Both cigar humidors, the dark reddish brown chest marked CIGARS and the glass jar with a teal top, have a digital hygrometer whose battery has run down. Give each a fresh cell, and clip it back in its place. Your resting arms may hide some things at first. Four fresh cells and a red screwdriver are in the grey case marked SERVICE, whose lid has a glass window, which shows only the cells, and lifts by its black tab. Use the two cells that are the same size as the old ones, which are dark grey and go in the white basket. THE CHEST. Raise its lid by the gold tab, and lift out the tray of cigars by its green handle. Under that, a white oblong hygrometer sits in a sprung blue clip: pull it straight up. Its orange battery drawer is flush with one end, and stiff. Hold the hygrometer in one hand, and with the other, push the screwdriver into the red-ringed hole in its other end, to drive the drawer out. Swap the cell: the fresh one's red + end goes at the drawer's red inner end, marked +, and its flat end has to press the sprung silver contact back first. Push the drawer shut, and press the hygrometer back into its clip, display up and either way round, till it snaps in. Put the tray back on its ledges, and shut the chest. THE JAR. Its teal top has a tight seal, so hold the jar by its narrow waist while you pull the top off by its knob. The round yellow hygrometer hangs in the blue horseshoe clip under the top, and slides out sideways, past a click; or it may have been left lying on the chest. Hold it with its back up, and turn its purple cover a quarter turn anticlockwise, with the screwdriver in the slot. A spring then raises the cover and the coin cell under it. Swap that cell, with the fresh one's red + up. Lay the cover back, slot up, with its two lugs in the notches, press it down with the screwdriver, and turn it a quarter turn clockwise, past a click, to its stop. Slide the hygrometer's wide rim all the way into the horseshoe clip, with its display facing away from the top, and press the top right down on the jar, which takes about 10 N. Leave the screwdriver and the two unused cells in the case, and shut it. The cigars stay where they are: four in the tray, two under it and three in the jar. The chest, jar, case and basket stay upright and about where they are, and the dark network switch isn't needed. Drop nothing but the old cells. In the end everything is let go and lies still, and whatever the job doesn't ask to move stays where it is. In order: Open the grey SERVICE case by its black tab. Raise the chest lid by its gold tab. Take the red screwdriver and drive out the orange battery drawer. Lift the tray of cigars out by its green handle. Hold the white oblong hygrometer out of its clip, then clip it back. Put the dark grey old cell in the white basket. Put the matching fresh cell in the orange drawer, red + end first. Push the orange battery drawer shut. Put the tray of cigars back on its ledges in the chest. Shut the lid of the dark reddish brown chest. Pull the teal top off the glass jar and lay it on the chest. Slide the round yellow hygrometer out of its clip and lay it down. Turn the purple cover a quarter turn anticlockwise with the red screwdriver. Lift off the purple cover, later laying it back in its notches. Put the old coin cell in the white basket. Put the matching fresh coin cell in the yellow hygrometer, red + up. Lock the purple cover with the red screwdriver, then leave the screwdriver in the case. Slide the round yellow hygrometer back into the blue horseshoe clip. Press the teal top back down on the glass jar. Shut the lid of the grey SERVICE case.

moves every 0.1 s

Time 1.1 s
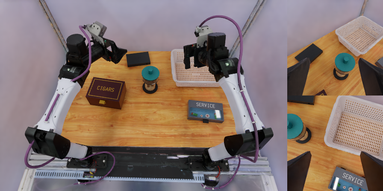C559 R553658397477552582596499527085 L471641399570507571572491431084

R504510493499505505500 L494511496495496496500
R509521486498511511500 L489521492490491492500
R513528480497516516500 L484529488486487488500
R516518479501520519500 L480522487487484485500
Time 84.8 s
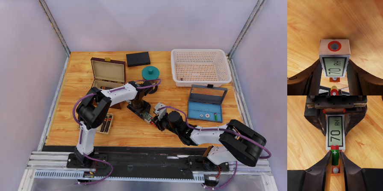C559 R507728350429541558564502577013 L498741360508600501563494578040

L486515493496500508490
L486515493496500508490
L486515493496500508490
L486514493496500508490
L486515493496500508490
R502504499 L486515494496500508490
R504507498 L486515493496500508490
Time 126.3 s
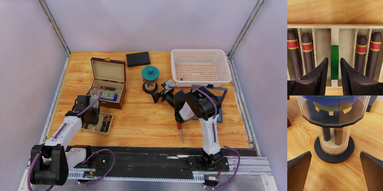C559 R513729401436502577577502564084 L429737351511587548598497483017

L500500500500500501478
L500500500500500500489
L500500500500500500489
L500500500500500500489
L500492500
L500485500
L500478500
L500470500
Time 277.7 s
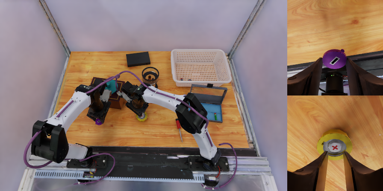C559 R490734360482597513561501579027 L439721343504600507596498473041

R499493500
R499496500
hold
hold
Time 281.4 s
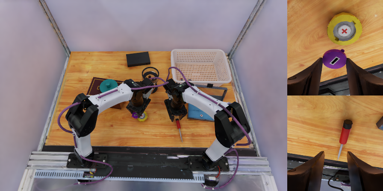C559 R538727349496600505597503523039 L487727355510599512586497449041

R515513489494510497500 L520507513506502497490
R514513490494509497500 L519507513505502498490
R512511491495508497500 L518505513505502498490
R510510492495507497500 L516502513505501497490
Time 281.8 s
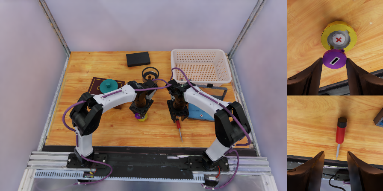C559 R541729348497600503599502517039 L490730356511599512585497447041

R510511491495507497500 L515501513506501497490
R510512492495507497500 L514501512505502497490
R510513491495507497500 L515503512505502498490
R508512492495506498500 L513502511504502498490
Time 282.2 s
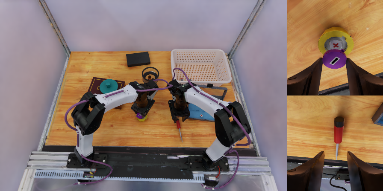C559 R542730348498600502599502513039 L493732357512598513584497447041

R507511493496505498500 L511500510504501498490
R506510493496504498500 L509497510505501498490
R505510493496504498500 L508496509505501498490
R505509492496503498500 L508495509504501498490
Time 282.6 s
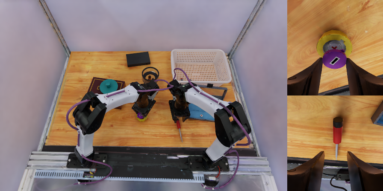C559 R543730348498600502599501512039 L493733357512598514584497446041

R505509492496503498500 L507496508504501498490
R505508493496503498500 L506496508503501499490
R503506496497502498500 L504498506
R501504498 L502499503
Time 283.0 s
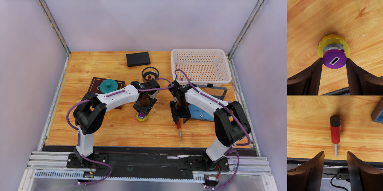C559 R544732346500600500600500509039 L495731359514598517584497446041

R501503498
hold
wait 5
R500508501 L498502498
R501515502 L497503498
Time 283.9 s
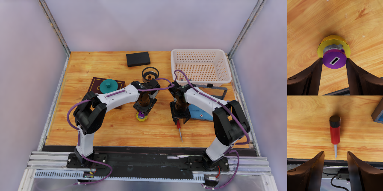C559 R544733346500600498600500509039 L495731360514598517584498445041

R501516502 L497503498
R500517504 L497505497
R499514506 L496506497
R500514506 L496506497
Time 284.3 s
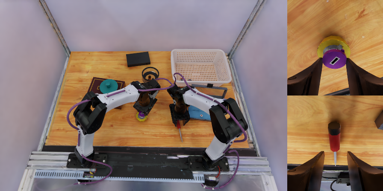C559 R544738345501600497600499509039 L496731360514597517584498445041

R500510505 L495507496
R499509506 L494508495
R498508506 L494509495
R499509506 L494509495
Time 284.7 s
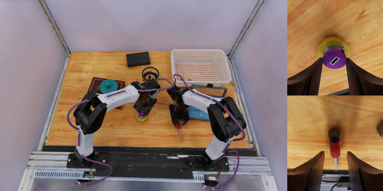C559 R544740346501600498600499508039 L496732360514597518584498445041

R499507505 L494508495
R500504504 L494510495
R500502503 L494511495
R500501503 L494510495
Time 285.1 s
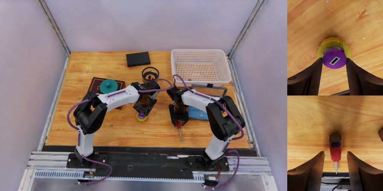C559 R544742347501600498600499508039 L495733360514597518584498445041

R501501502 L494509496
R501501502 L494508496
R501501502 L494507496
L494507495
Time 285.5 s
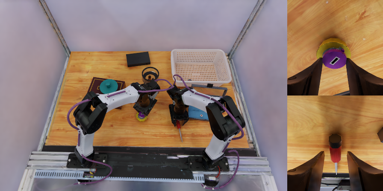C559 R544742347500600498600500508039 L496733360515597518584498445041

L494507495
L495506496
L497502498
hold
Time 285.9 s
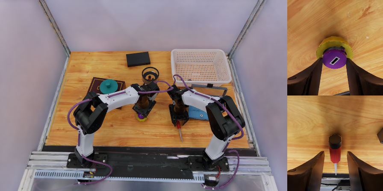C559 R544742347500600498600500509039 L494735358513598516584498445041

hold
hold
hold
R500500500500500501461 L501499500
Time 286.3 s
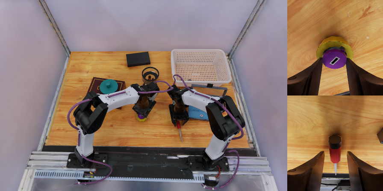C559 R544742347500600498600500509033 L494736358513598516584498445041

R500500500500500501461 L500500500
R500490500500500501474 L500501500
R500479499500500500483
R499470500500500500483 L501501500
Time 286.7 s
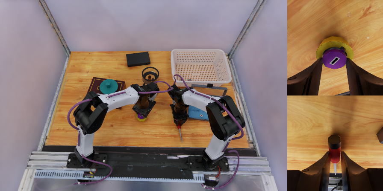C559 R544742347500600498600500509017 L494736358513598516584498445041

R499460502501500500483 L501501500
R496458504508496506490 L501502500
R496461503513493510490 L501502500
R495465502517489514490 L500503500
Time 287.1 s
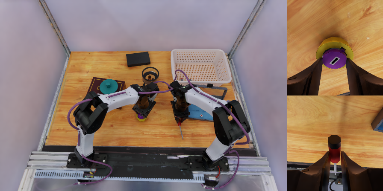C559 R544732348496600504599504512017 L494736358513598517584498445041

R495471502517487515490 L500503500
R493476505518486515490 L500502500
R489478509519486516490
R487478510521485517490
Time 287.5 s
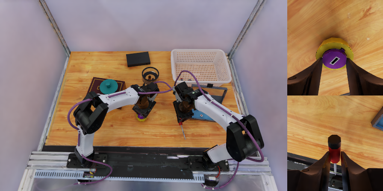C559 R543726347482597516596514525017 L494737358513598517584498445041

R485477512521485518490
R484477513522485518490
R482476515523485519490
R481477515523484519490
